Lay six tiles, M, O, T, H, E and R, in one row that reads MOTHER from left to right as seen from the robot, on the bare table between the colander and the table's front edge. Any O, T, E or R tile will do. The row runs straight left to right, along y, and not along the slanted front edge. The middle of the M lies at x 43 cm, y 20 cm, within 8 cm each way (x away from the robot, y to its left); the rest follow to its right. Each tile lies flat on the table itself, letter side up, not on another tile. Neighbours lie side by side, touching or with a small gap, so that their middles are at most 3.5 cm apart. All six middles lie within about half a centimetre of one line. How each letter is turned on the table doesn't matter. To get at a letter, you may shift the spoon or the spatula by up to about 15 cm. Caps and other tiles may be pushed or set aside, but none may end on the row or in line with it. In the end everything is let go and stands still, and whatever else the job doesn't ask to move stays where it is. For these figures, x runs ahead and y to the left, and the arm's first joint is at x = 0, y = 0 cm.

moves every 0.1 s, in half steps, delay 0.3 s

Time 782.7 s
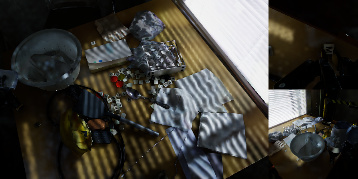C562 R380694334500600499423501564017e372533271

R499494506
R499494506
R498494504
R498496499
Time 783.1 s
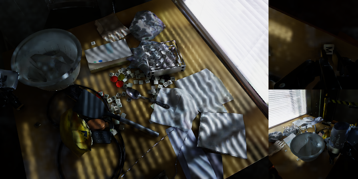C562 R380694334500600499423500564017e372534272

R499496497
R500498496
R498498495
R498498495
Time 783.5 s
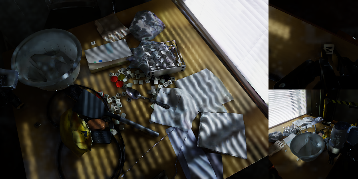C562 R380694335500600501423500564017e372534272

R498498495
R500496496
R499496497
R501496498
R501496498
R501496498
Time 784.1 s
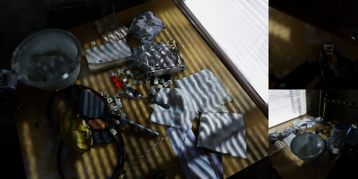C562 R380694335500600501423500564017e372534272

R501496498
R500496500
hold
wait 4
R502504501
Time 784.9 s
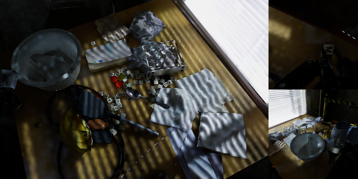C562 R380693335500600501423500564017e372534272

R501508503
R501508503498500499514
R501508503498500499507
R501506503500498500507
R501506503
R502486501
R503464499
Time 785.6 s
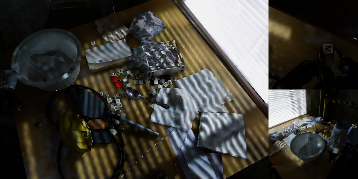C562 R380693335501600501423500564024e371534272

R514424480
R522386460
R558376422497502501500
R589378392497504501500
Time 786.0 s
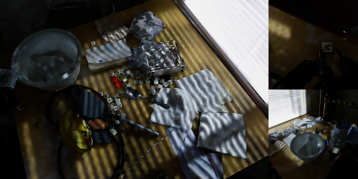C562 R380691335501600502423500564024e370531268

R620406374497510501476
R635434370499516502476
R645452382499522502479
R651464396501528503489
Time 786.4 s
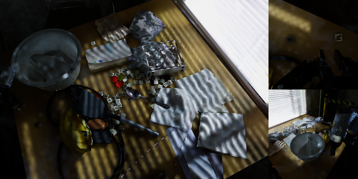C562 R392675325502600501426501567021e368524254

R661470421500534504500
R667472441502538505500
R676478482502540505500
R682484515502540505500
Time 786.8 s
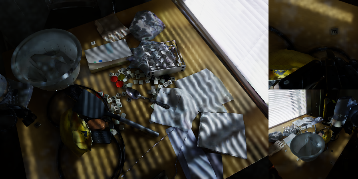C562 R414669310503600501436502577000e367520244

R678500560501538507500
R675516592500540509500
R664534625500536509500
R656548645500532509500
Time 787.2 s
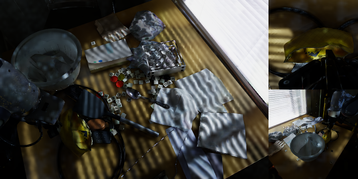C562 R443663304505600501455501589000e374522244

R644570653500524509500
R633586656500518509500
R606610634500510509500
R586628611500506509500
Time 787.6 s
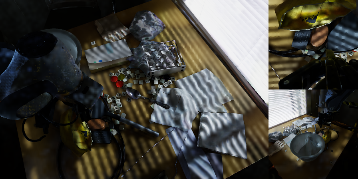C562 R466664320506600501470501596000e388532255

R558626577502504510500
R538616554503504508500
R523590536503504508500
R515568528504504506500
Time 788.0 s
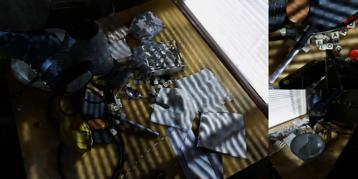C562 R477675334505600500473501596000e399545267

R511550523505502504500
R509540522505502504500
R506532519505502504500
R505526518505502504500
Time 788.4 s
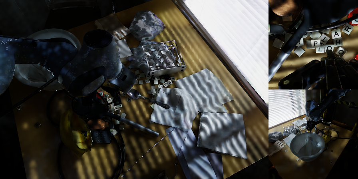C562 R480687337503600499474502596000e404555272

R505522518505502504500
R504520515505502504500
R504520515505502504500
R502522514505502504500
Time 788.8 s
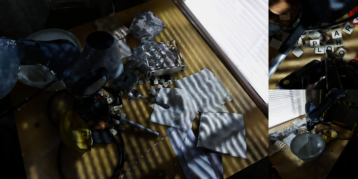C562 R481689337503600499474502596000e405557273

R501520512
R500514509
R501508507
R500500504
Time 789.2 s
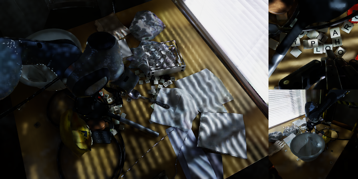C562 R481690339502600500476501597000e406559273

hold
R498496499
R499496497
R497498496
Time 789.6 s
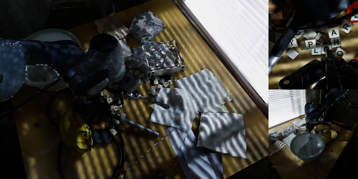C562 R482692340502600501475500597000e406560274

R497498496
R497498496
R497498496
R497498496
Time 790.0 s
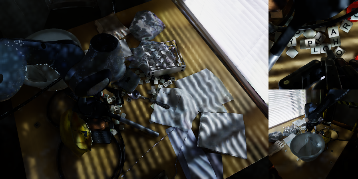C562 R481692340501600501475500597000e406560274

R497498496
R497498496
R497498496
R497498496
R497498496
R497498496
R496498498
R496498498
R496498498
R496498498
R497496496
R499496497
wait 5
R500504500
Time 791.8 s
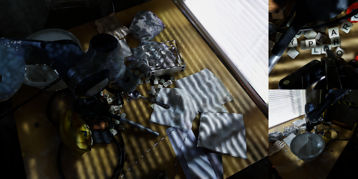C562 R481691339501600501475500597000e406560273

R498508499
R496512498
R496514498499500502500
R498516499
R502516501
R504514502
R503512504
R505512504
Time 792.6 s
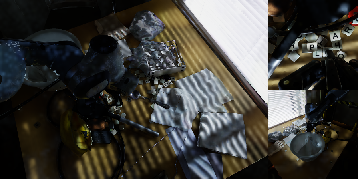C562 R480692338501600500475500597000e406560273

R504512506
R505512504
R506510505
R506508505
R508504506
R509504509
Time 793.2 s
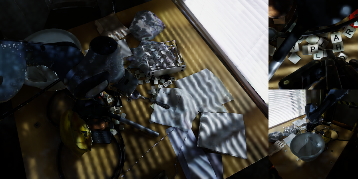C562 R480694338500600500475500597000e406560273

R507504508
R506504505
R503504504
R502504501
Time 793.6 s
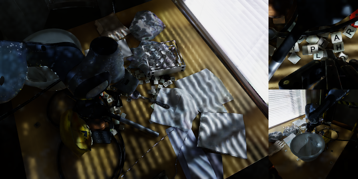C562 R480694338500600500475500597000e407560274

hold
hold
hold
R498508499
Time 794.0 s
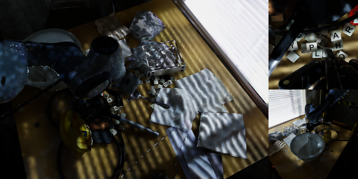C562 R481694339501600500475500597000e407561274

R498512499
R503514499
R506516501
R513516502
R516518503
R521516503
R521516502
R521514499
R519512498
R515512492
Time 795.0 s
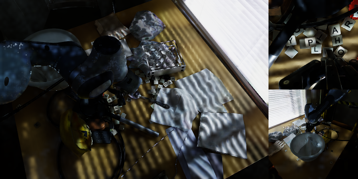C562 R484694340502600502475499597000e408563274

R513510486
R510510480
R509510473
R506510470494500504500
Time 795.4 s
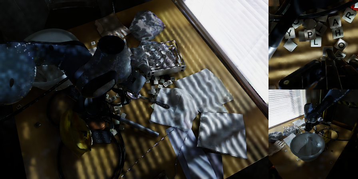C562 R486694341502600502475499597000e409564274

R504510464494500504500
R505510462494500504500
R506510461494500504500
R509512460494500504500
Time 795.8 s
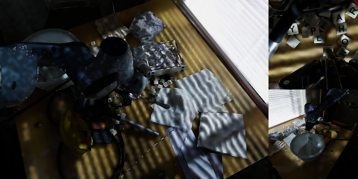C562 R489694339502600502475498597000e410565273

R511512459494500504500
R513512460494500504500
R515512461494500504500
R516512463494500504500
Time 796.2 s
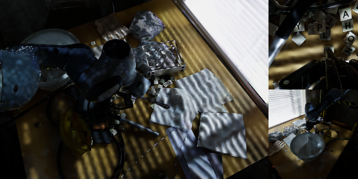C562 R491694337502600503475498597000e411565272

R516512463494500504500
R514512467494500504500
R511510468494500504500
R506510474494500504500
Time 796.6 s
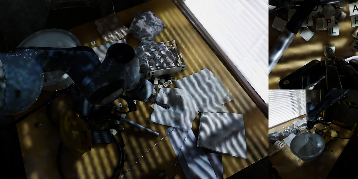C562 R493694334503600503475498597000e412565271

R500510478493500505500
R496510480493500505500
R496510480494500504500
R496510480494500504500
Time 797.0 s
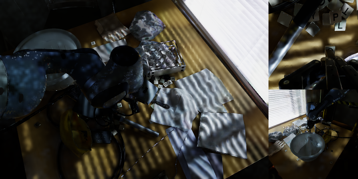C562 R496694333503600503475498597000e412566270

R496510480494500504500
R496510480494500504500
R496510480494500504500
R496492485494500504500
R495472491494500504500
R487470494494500504533
R481466497496500503533
R480478499496500503530
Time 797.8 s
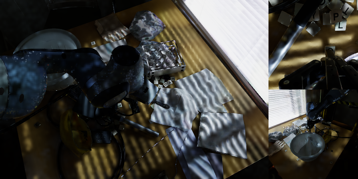C562 R496694333502600502475498597000e413566270

R482486500497500501521
R486490497496500500512
R488496497
R489494495
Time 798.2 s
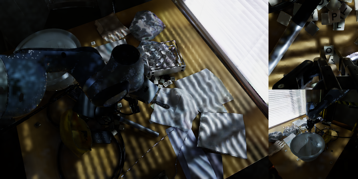C562 R495693333502600503475498597031e413566271

R492492494
R494488495
R494486495
R494486495
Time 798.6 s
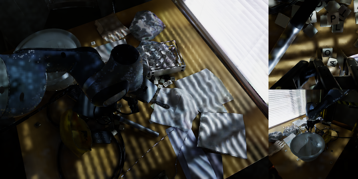C562 R495694334501600502475498597034e412566271

R494486495
R494486495
R496486494
R497486492
R495488491
